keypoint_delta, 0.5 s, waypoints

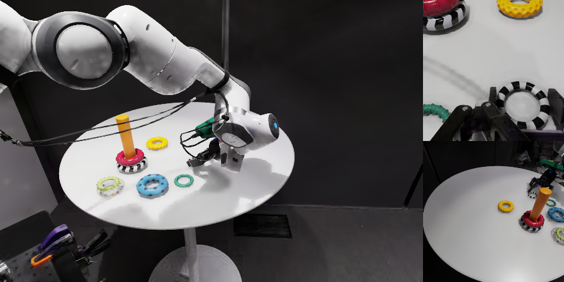R -66 501 743, -67 60 44, 57 4 82, 61. Camera 518, -1 50 87, 100 1 0

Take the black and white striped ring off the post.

R504507502483496484513491528
